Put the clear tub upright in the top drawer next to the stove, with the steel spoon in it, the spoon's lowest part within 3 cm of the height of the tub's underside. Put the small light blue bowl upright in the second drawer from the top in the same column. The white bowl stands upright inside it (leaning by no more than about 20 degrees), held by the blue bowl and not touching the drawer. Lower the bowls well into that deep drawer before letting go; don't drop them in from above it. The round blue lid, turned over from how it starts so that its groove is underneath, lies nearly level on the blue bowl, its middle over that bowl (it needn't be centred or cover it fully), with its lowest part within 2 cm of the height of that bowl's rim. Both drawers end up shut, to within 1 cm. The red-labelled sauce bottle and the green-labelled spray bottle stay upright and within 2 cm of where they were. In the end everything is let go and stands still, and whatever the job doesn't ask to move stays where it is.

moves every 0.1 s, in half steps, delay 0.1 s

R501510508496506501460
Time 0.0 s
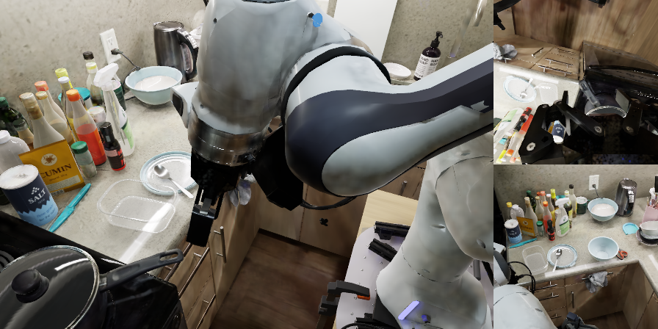C541 R481602333479597511483507402089e612512327

R502518514490512503460
R502534529479524503460
R503546539473534507464
R502556549467540508473
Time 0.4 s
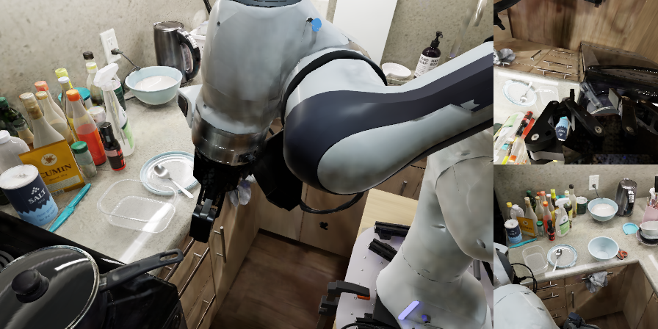C541 R481605335479597507478502403063e612512328

R501562553465542508482
R503564553465544508491
R503564553465546508500
R501562553465546508500
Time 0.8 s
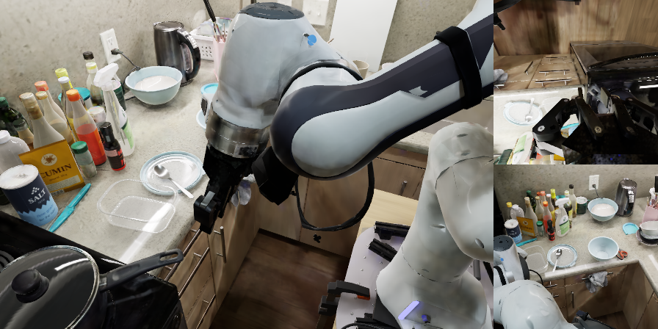C541 R482614342475597495459485410039e610511330

R501562553465546508500
R501562553465544508500
R502562551465542508500
R500562550465540510500
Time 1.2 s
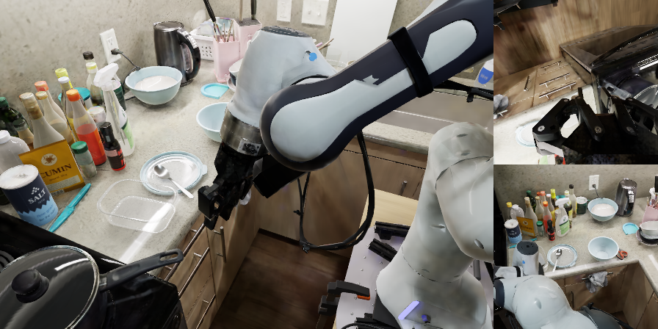C541 R483623350469594485440468426039e605509334

R500564550465540510500
R500564550467540508500
R499566552467540508500
R499566552469540506500
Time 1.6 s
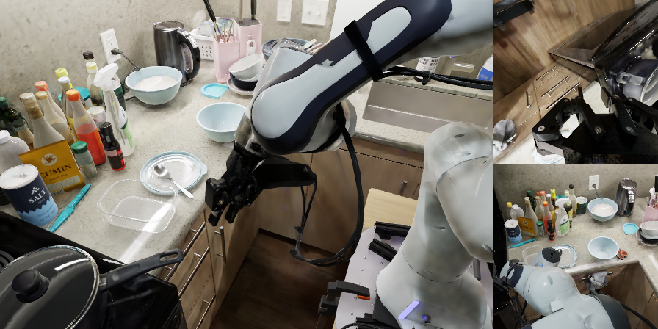C541 R484632357461588475428453448039e599508341

R499566554469540506500
R495564558469540506500
R490562561469542508500
R486562563469540508500
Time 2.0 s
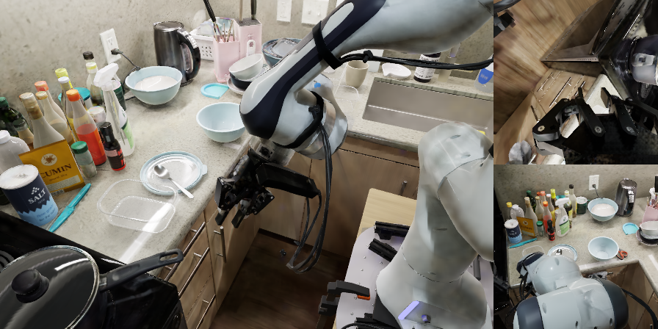C541 R486641364452582469421444474040e590507347

R484562562467540508500
R482566564469540508500
R481568568468540510500
R475578569474538515500
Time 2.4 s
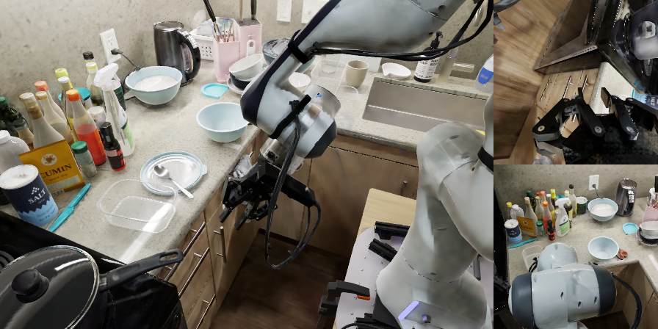C541 R486650371442574467421439502040e577508351

R471586571479536522500
R470580563488528519500
R464586558497522524500
R457590551504516529500
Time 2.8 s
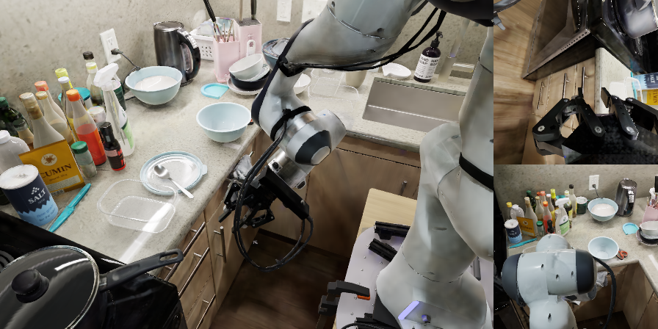C541 R484659377429564470430433523040e558513353

R456586547506514529500
R455594541512510530500e361600545
R449594536518508533500e369612550
R452582528517506528500
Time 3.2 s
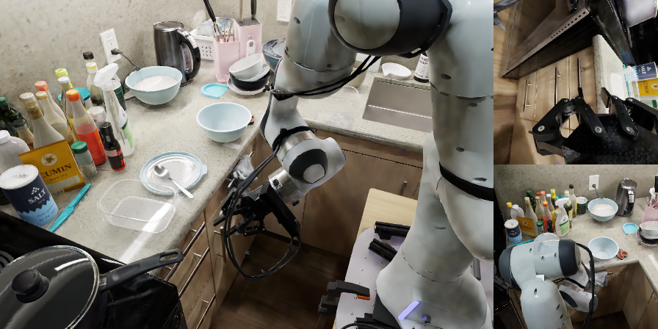C541 R478671382417551478445420525040e538525358

R457578525517504526500
R461568523515504524500
R461558521513504524500
R467548520511504522500
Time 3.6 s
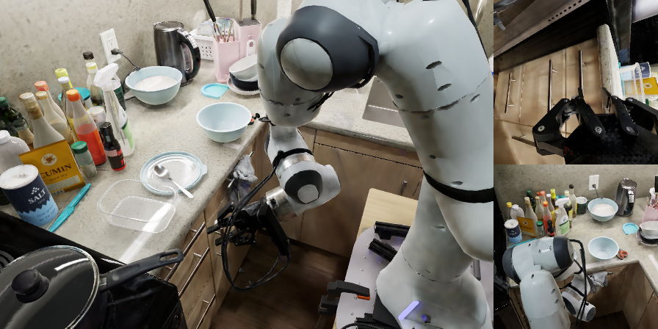C541 R473680384411541482456412520040e526537362

R473538519510504517500
R476532517508504515500
R478526517506504513500
R478522515506502513500
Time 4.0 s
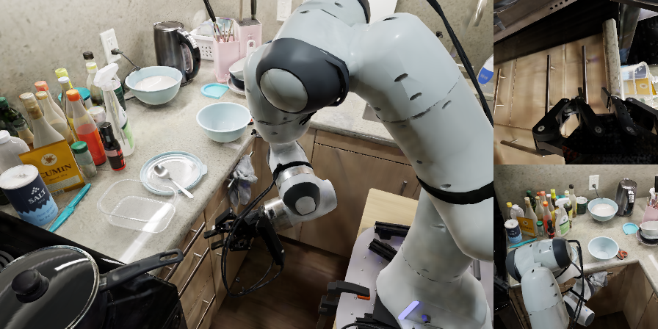C541 R471685385408536484461409517040e521545365

R480520516507504511500
R480520516507504511500
R482518514505504511500
R484514512503504508500
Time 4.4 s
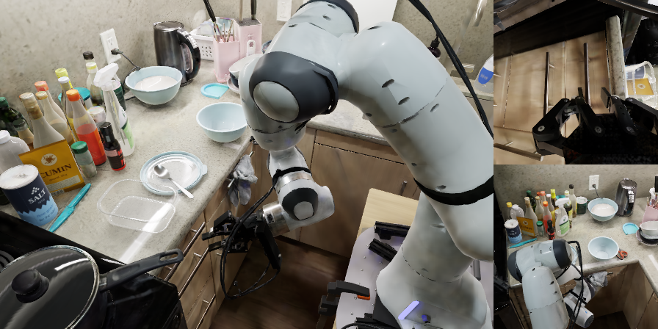C541 R469687385407533485465407515040e519549366

R488510513503504506500
R490506513503504504500
R491502511501504504500
R491500511501504504500
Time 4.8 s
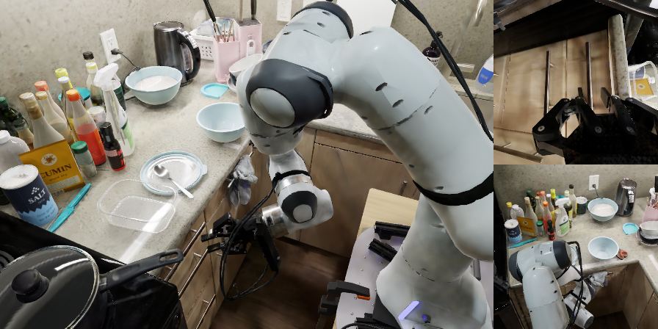C541 R468689385406532485466407514040e518551367

R491500511
R493500509
R497502506
hold
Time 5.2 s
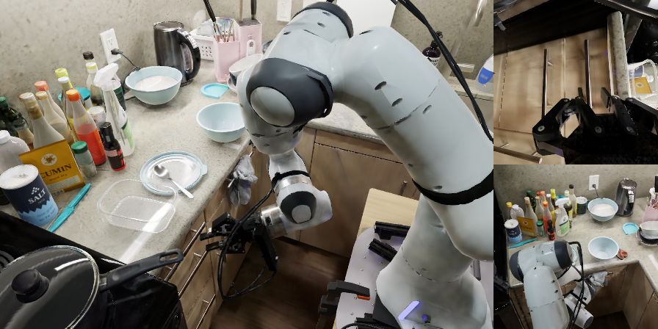C541 R467688387406530487468406514040e518552368

hold
hold
hold
hold
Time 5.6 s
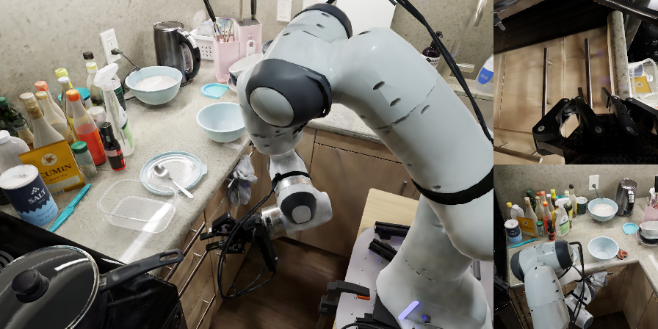C541 R467689387405530487469406514040e518552368

hold
R480504496
R461510493500498500500
R447516489
R443524489
R447528489
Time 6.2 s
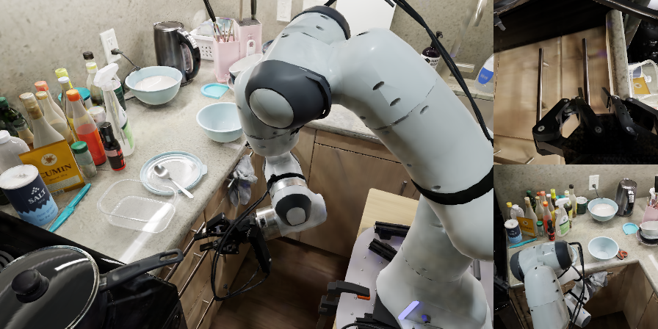C541 R462688386405528487471405514040e517553368

R449530490499498494500
R465526494499498494500
R480520497499498494500
R492516501497500494500
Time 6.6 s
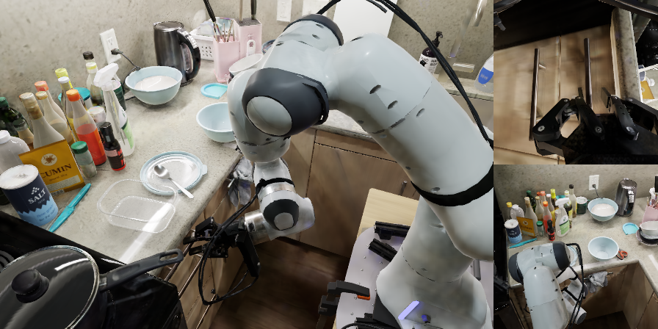C541 R455691384405527486471405512040e516555367

R498514502497500494500
R498512502497500494460
R498510500497500494460
R498506500497500494464
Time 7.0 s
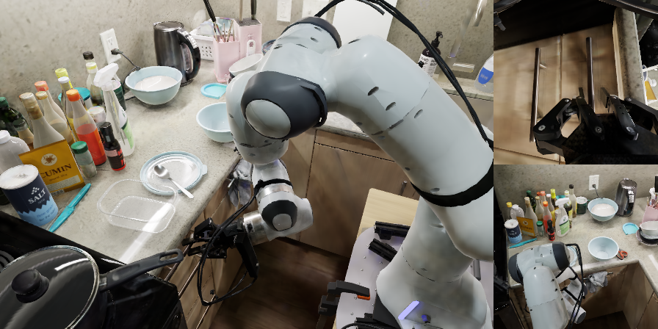C541 R455692385405528486470405513028e515556367

R498504498499500496473
R500500500498500498482
R502502498500500498488
R521502491497500490488
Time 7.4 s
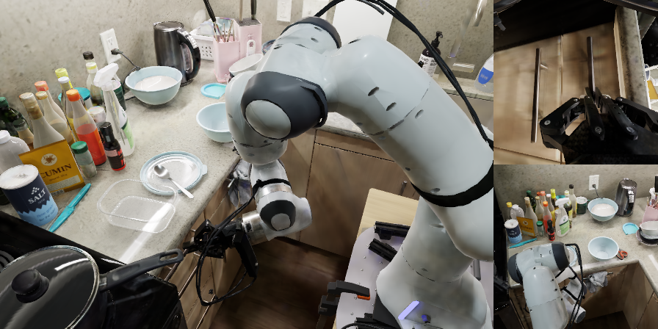C541 R454692385405529486469406513013e515556366

R543502481492500481488
R570504471490500470490e524446487
R598504458487500462490e532430484
R606504455486498464490
R624504447485498460490
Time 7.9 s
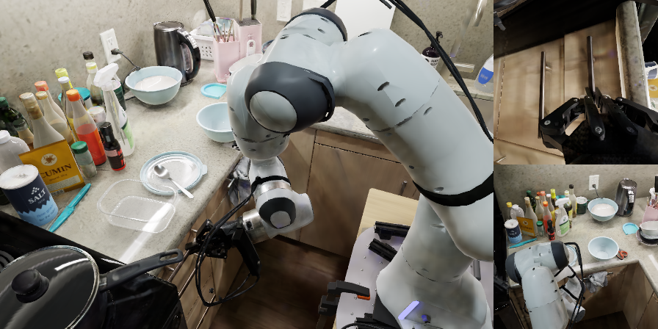C541 R458692383408537487461409518013e517551364

R632504444483496458490
R626504447483496460490
R630502446483496460490
R632502444483496458490
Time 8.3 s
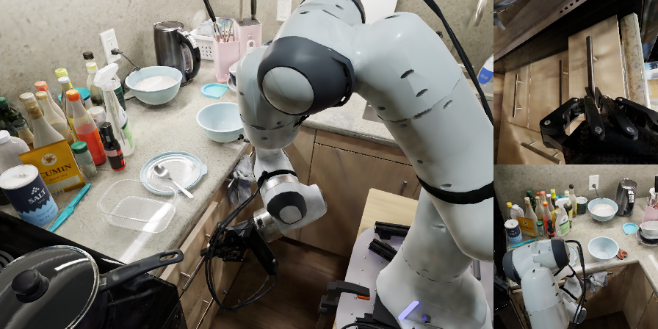C541 R470693378416551484446419525013e522542362

R626502447485496462490
R630502446485496460490
R632504444485496460490
R623504449485496462490
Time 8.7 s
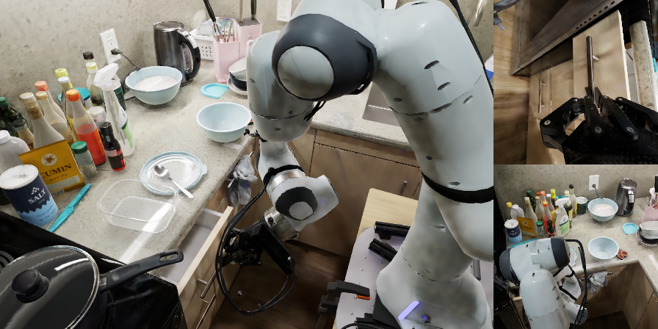C541 R481693373423561481436429529013e525537360

R628504448487496462490
R634504444487496462490
R615504452488496468490
R621504451488496468490
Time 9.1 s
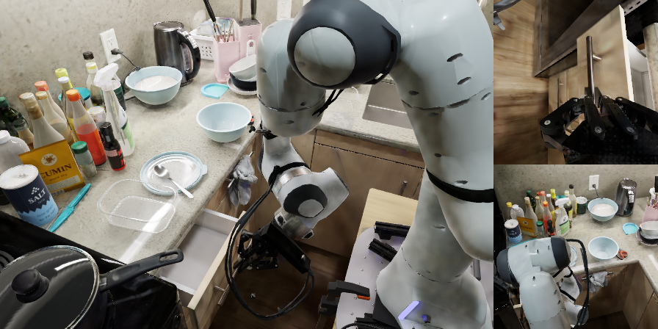C541 R492693369433570477427441533013e529532358

R621504451488496470490
R613504454489496472490
R610504455489496472490
R604504459491496475490
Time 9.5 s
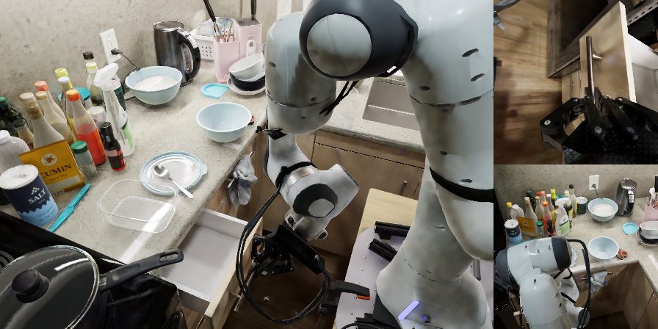C541 R502693364440576475421449536013e532529356

R598504462491496477490
R587504465493496479490
R574504471494496483490
R562504476496496485490e511492505
